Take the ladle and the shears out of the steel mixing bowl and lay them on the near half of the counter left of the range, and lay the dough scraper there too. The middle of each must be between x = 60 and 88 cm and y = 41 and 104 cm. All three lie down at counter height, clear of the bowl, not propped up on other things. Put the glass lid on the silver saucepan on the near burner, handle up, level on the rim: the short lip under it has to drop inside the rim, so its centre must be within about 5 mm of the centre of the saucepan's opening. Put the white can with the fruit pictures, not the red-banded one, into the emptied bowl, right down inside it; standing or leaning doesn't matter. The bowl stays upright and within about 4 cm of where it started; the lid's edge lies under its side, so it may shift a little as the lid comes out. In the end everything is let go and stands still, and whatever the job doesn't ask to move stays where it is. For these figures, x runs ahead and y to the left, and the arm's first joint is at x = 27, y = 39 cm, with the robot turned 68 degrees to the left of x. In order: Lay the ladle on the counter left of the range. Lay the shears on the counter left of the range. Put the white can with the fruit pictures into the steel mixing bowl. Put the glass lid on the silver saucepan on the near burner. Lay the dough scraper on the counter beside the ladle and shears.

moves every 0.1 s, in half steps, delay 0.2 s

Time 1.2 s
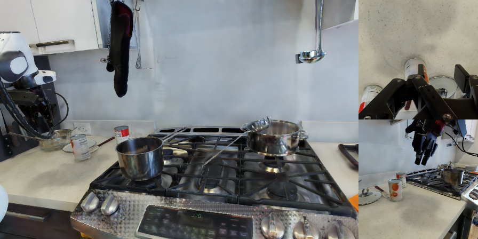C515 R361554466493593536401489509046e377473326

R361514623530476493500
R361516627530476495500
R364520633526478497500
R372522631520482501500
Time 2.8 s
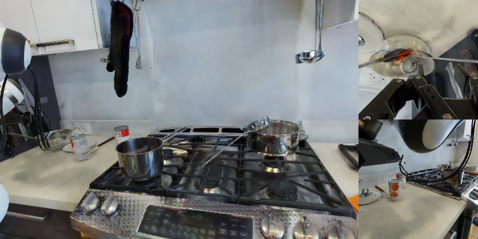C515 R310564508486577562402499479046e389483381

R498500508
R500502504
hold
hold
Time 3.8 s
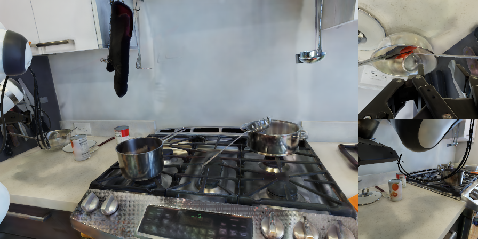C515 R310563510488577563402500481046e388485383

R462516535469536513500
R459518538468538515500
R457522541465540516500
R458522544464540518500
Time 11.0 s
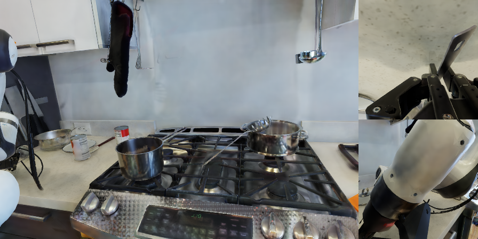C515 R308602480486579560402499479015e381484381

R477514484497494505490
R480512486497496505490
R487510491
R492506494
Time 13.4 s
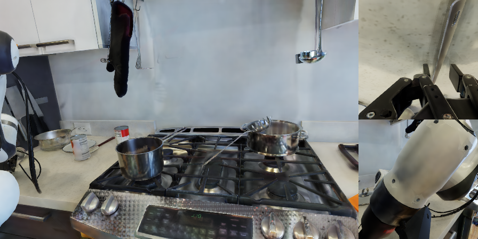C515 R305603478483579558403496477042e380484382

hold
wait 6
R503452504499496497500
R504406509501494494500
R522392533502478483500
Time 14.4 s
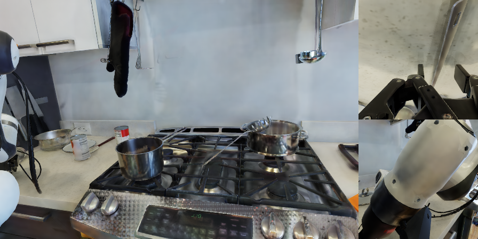C515 R305603478483580558403496477047e381484381

R537398547505466471500
R539434538503468472500
R547454546501464467500
R547462553500458464500
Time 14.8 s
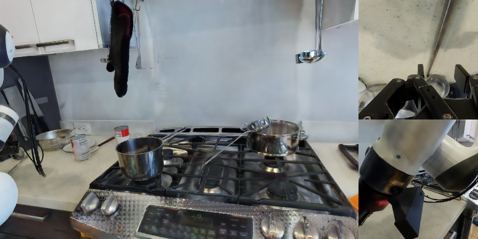C515 R307588484482580558406504466047e383481376

R549458567501450458500
R549448580502446456500
R546446588500446455500
R540450589498444454500
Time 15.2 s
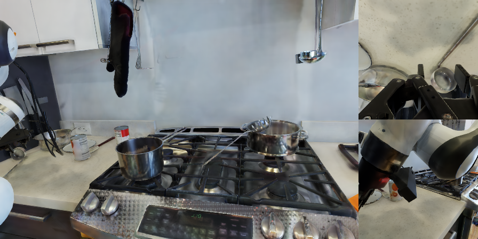C515 R315582493485582556418521447047e386480376

R539462597497444456500
R539474605495442460500
R545490616495442462500
R549502625493442461500
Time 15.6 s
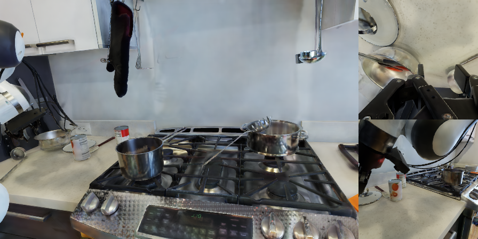C515 R324573505491583555442540429047e390482379

R550510632493442461500
R549516639495442462500
R552518642495442462500
R555520646495442460500
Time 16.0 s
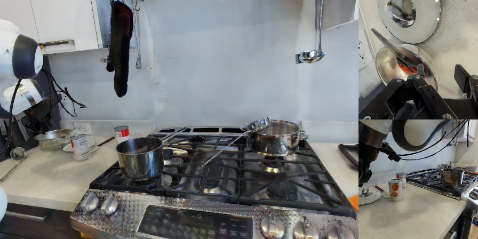C515 R335571521495585552473549417047e394489389

R542520626496452467500
R526522605496460473500
R504520569497474483500
R490518542496482489500
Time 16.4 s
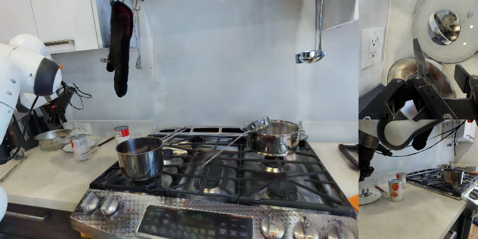C515 R345572539498586551502551414047e397499399

R484514523496490494500
R484510514496492496500
R485508508496494496500
R487510507496496496500
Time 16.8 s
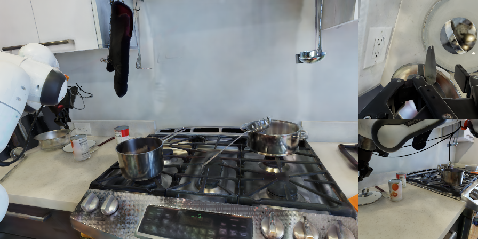C515 R346573543498586551508551415047e396504403

R487510507
R491510504
R496506504
hold
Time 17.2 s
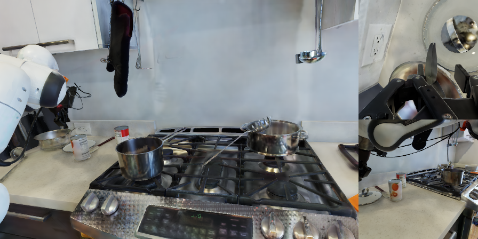C515 R344574544499587550511550414047e395505404

hold
R504498497
R500498496
R500498496
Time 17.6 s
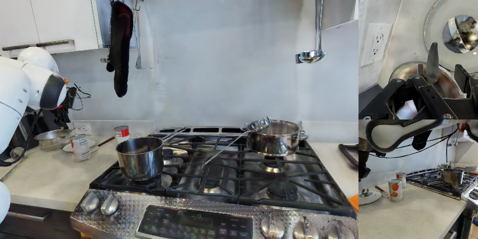C515 R344574545499587550511550414047e394506405

R500498496
R500498496
R500498496
R502498496
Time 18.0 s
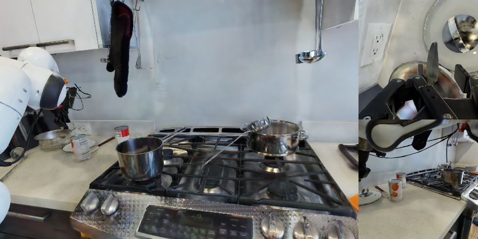C515 R344574544498587550511549414047e394506405

R502498496
R502498496
R502498496
R502498496
R502498496
R502498496
R502500496
R502502496
R502502496
R502502496
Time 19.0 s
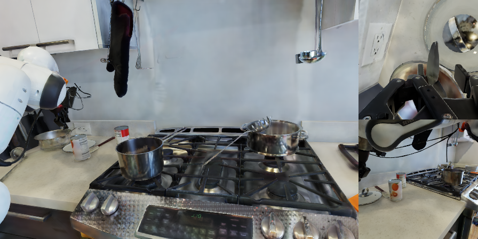C515 R344574544498587550511550414047e394506405

R502502496
hold
hold
hold
hold
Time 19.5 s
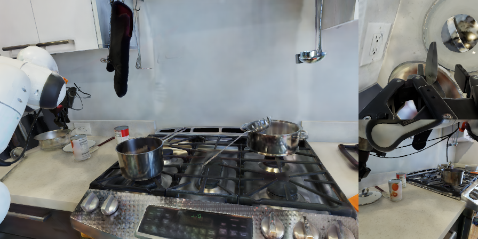C515 R344574544499587549511549414047e394506405

hold
R502518514494502504500
R500534527488502505500
R499542538486502506500
R493542546488502505500
R486544547490502506500
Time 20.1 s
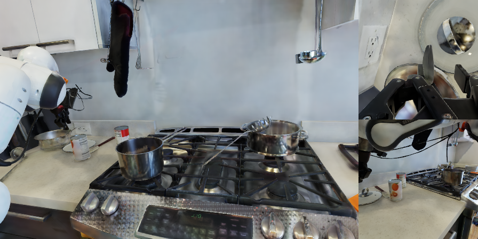C515 R346576543499589545509545411047e394507406

R482542545492500507500
R484538541492500507500
R488534538495500506500
R490532538496502504500
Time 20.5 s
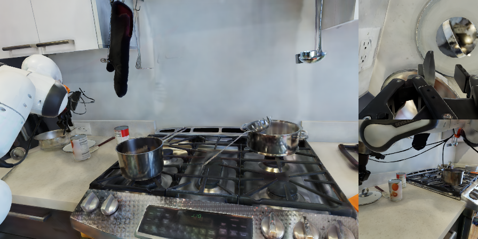C515 R345581546498591541508541409047e392513410

R490530533496502504500
R491530531496502504500
R490528529496500504500
R491524527
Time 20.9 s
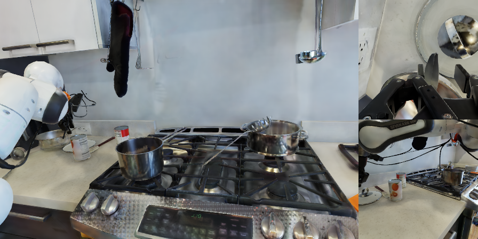C515 R345584548497592538507538408047e390518412

R493520523
R494516521
R495514520
R496514518
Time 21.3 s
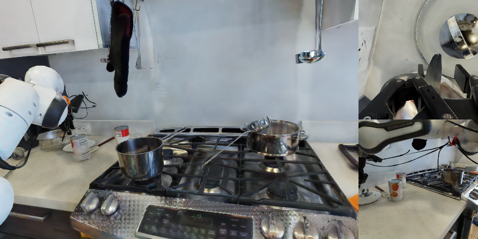C515 R344585549496593537507537407047e389521413

R496514516
R497510519
R502500519
R507490517
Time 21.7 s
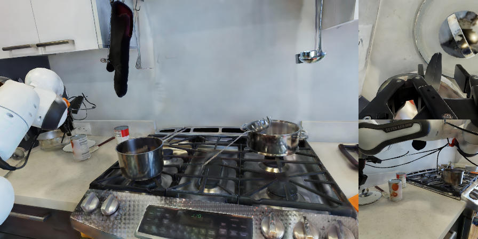C515 R343588550496593536507536407047e388523414

R510484512
R508484506
R504490500
R499496497
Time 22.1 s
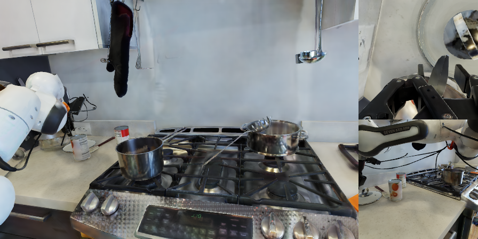C515 R344587552495593537506537407047e387526415

R498500495
R498500495
R500500496
R502500496
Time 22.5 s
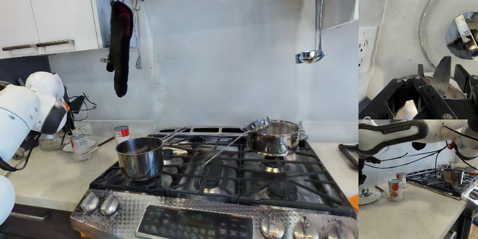C515 R344587552495593537506537407047e386526415

R502500496
R502500496
R502500496
R502500496
R502500496
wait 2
R504498497
R504498497
R503498499
hold
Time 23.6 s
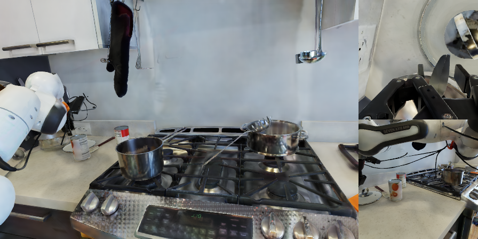C515 R344587552496593537507537407047e386526415

hold
hold
hold
hold
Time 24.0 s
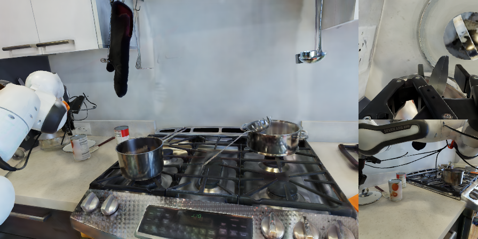C515 R344587551496593537507537407047e387525415

R499500502500502500460
R499500502502502501460
R499500502500502500460
R499498502500500500467
R501498503500500500476
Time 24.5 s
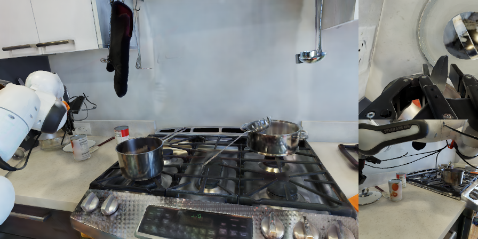C515 R344587551496593537506537407025e387525415

R501498503500500500485
R498488490499514506487
R498478477496528512487
R496470462496540516487
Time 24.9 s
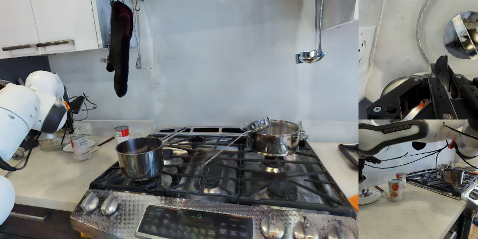C515 R344587551496593537504537407013e387524414

R495464453496544518490
R492464445497546519490
R492468440499546520490
R490474435504546520490
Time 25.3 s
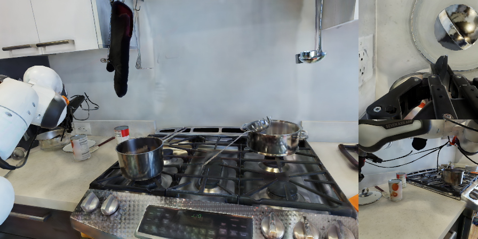C515 R343582547496593536482535408013e389519412

R490478430506548519490
R488482425509548518490
R488482420509548518490
R486482411511546519490
